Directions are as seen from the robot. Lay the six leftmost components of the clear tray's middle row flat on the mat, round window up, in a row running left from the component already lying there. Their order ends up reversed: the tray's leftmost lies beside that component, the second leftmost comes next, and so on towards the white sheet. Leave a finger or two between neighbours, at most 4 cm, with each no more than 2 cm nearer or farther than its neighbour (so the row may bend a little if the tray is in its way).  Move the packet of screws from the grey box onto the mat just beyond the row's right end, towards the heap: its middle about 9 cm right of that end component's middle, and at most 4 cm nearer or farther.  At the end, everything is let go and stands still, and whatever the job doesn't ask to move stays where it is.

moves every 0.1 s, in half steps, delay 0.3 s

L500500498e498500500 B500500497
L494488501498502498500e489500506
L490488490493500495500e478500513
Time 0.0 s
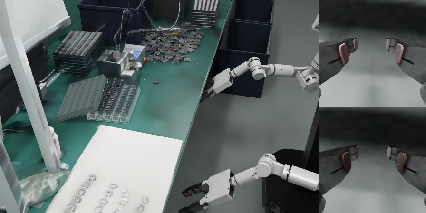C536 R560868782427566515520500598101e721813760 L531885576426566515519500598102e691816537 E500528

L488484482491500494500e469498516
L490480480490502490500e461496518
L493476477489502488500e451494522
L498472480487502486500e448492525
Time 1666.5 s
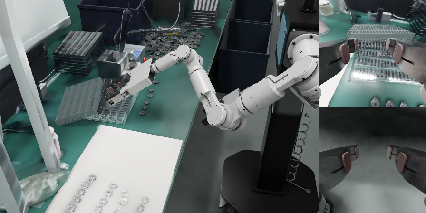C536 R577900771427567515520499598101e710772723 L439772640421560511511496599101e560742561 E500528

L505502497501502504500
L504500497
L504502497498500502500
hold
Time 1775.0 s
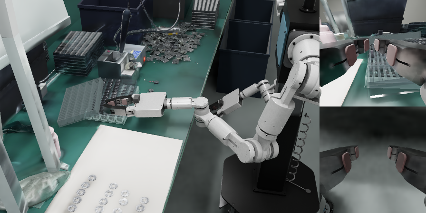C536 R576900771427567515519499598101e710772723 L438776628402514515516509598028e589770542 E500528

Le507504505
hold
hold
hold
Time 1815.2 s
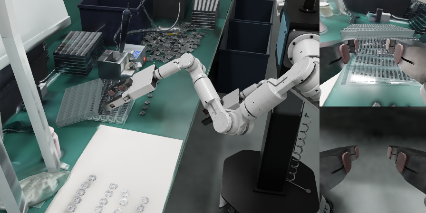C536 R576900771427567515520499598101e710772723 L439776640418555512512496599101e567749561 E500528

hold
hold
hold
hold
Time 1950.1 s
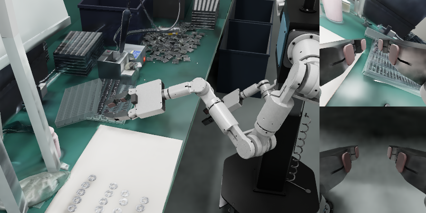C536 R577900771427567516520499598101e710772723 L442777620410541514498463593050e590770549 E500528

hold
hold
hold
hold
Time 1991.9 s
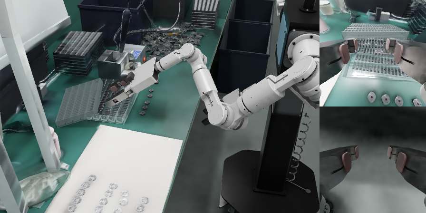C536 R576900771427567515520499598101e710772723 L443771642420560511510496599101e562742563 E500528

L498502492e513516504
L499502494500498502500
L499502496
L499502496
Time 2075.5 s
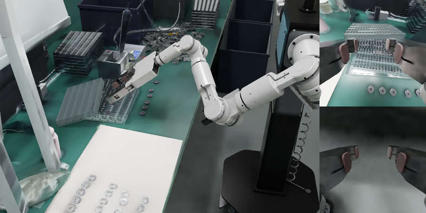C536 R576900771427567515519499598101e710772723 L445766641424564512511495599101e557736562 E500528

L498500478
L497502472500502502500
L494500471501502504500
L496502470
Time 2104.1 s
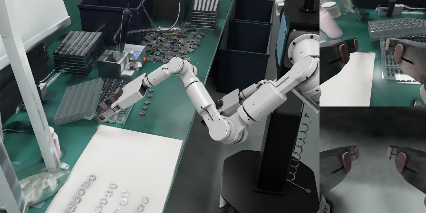C536 R576900770427567515519499598101e710772724 L432776614424564511518505598101e560742542 E500528

L502498500
L504498499
L504498499
L504498499
L504498499
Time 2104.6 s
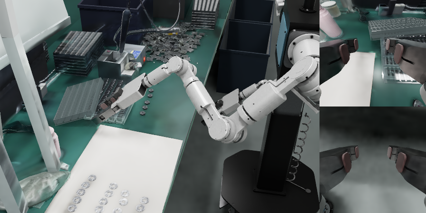C536 R576900771427567515519499598101e710772724 L432776614424564511518505598101e560742542 E500528

L504500499
hold
hold
hold
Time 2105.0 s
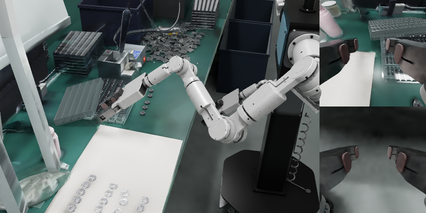C536 R576900771427567515519499598101e710772724 L433776614424564510518505598101e559742542 E500528

hold
L500502498
L498504498499500496500
hold
L496498501
L494500501499500496500
L496500499
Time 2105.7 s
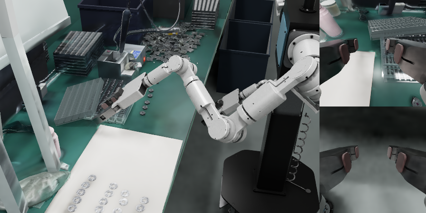C536 R576900771427567515519499598101e710772724 L433776614425565511518505598101e559741542 E500528

L496498501500498498500
L496500501499498496500
hold
hold
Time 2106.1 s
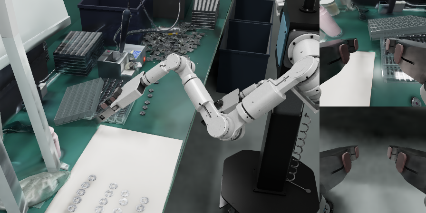C536 R576900770427567515519499598101e710772724 L432776614426567510518505598101e558740544 E500528

hold
hold
L502500500501500504500
L502500502
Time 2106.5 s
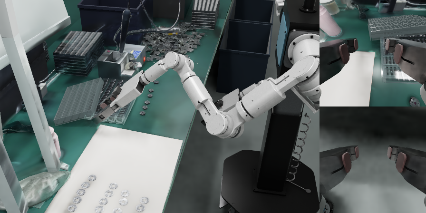C536 R576900770427567515519499598101e710772724 L432776615427568510518505598101e557739545 E500528

L505502503503500504500
L503498504
L504502501501500504500
L504500499499500506500
L504502499
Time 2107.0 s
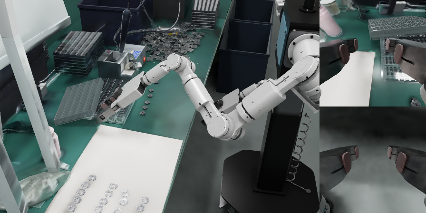C536 R576900770427567515519499598101e710772724 L433776614425566510518505598101e559741544 E500528

L502504500
L498500502
hold
hold
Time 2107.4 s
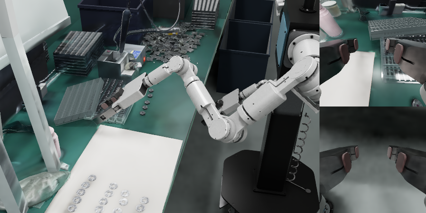C536 R576900770427567515519499598101e710772724 L433776615424564510518505598101e560742543 E500528

hold
hold
L500500500500500502493
L500498500500500502493
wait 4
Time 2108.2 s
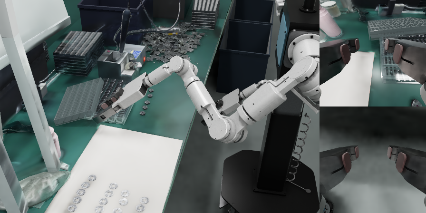C536 R576900771427567515519499598101e710772724 L433776615424564510518505598093e560743543 E500528

hold
hold
L500500500500500500510
L500500500500500500510
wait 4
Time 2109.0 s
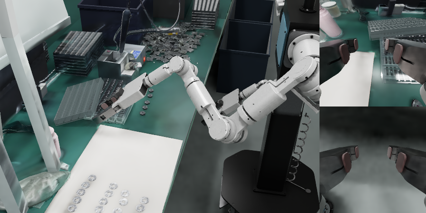C536 R576900771427567515519499598101e710772724 L433776615423563510518505598099e560743543 E500528

hold
hold
hold
L498500498500500500493
L498502498500500500493
L500500502500500500505
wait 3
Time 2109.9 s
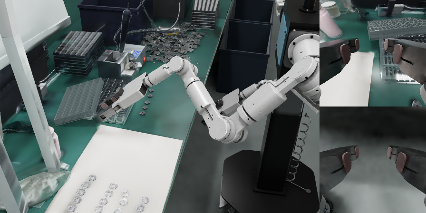C536 R576900771427567515519499598101e710772724 L433776615423563511518505598093e560743543 E500528

hold
hold
L500500498500500500509
L500500498500500500509
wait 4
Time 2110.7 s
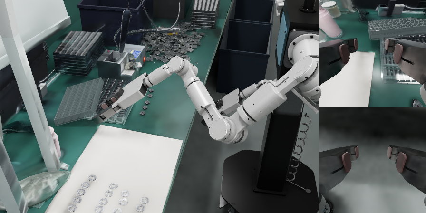C536 R576900770427567515519499598101e710772724 L433776615423563510518505598098e560743543 E500528

hold
hold
L500498502
L501496504
L501498504
hold
L501498504
L501498504
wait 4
L500502500
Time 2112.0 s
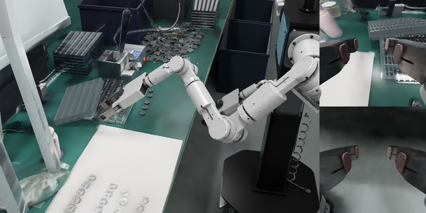C536 R576900770427567515519499598101e710772724 L433776615424564510518505598100e560743543 E500528

hold
L498500498
L499500496
L499500496
L499502496
L499502494
L499500496
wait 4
L502502500
hold
L500500502
L501500506
L501500504
L500500502
L501500506
L501500504
hold
hold
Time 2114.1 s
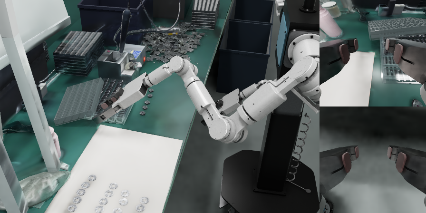C536 R576900770427567515519499598101e710772724 L433776615423563510518506598100e560743543 E500528

hold
hold
hold
hold
L502500498
L499500496
L499500496
L501500494
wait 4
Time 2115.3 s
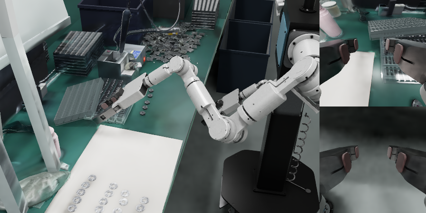C536 R576900770427567515519499598101e710772724 L433776615423564510518505598101e560742543 E500528

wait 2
L500496500
L500490500
L500490498504500497500
L500490498509500494500
L500492498511500494500
L502496498513500493500
L504498497507500497500
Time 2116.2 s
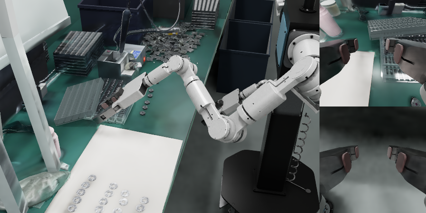C536 R576900771427567515519499598101e710772723 L434776615426566512518503598101e559742542 E500528

L504498497
L504500499
L504500499
L502502500
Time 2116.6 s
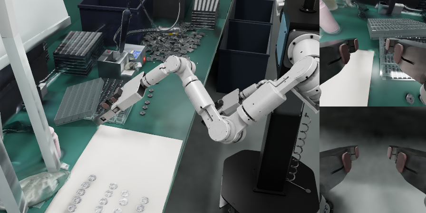C536 R576900771427567515519499598101e710772723 L434776614428567516518497598101e559742540 E500528

L500502500
L502502500
L500502500
L498504500
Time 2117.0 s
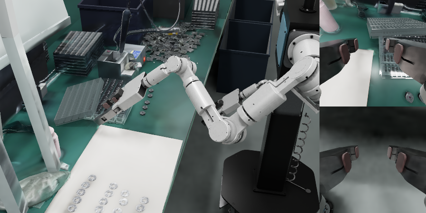C536 R576900771427567515519499598101e710772723 L435776614428567516518496598101e560742540 E500528

L498504500
L500504500
L500504500
hold
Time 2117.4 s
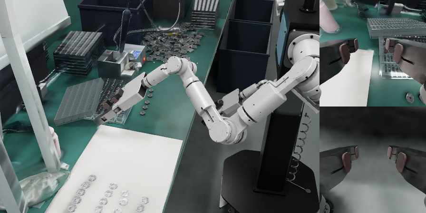C536 R576900771427567515519499598101e710772723 L435776614427567516518497598101e560743540 E500528

hold
hold
hold
hold
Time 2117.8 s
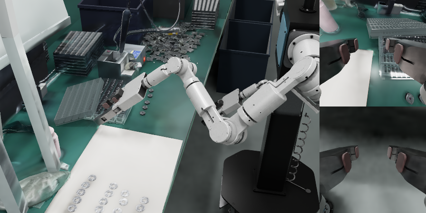C536 R576900771427567515519499598101e710772723 L435777614427566516518496598101e560743540 E500528

L498500500
L496502501
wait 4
L498500500
L496500499
hold
hold
hold
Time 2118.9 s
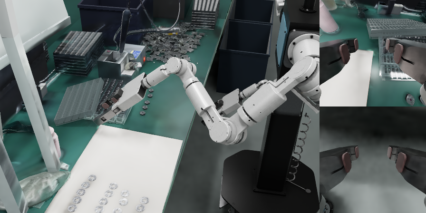C536 R576900771427567515519499598101e710772723 L434777615427566516518496598101e560743540 E500528

hold
L500502502
L498504502
hold
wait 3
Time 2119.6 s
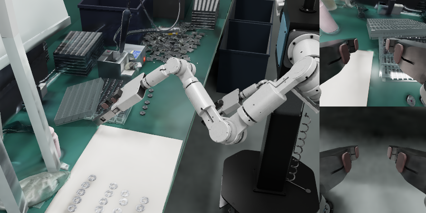C536 R576900771427567515519499598101e710772723 L433777614427566516518496598101e560743540 E500528

hold
L498500500
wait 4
L498502500
L496502499
hold
hold
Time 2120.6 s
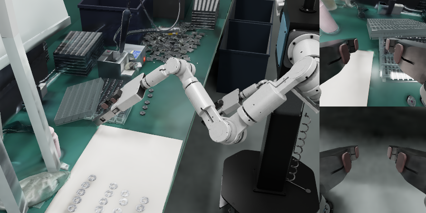C536 R576900771427567515519499598101e710772723 L433777614427566516518496598101e560743540 E500528

hold
hold
L498500502
L496500503
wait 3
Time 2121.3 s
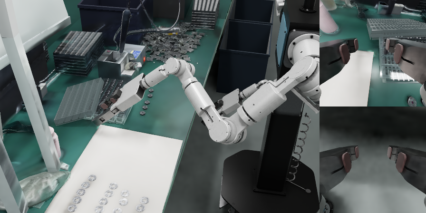C536 R576900771427567515519499598101e710772724 L432777614427566516518496598101e560743540 E500528

hold
L502502500
L502504500
L500504500
hold
hold
hold
L502504500
L502506500
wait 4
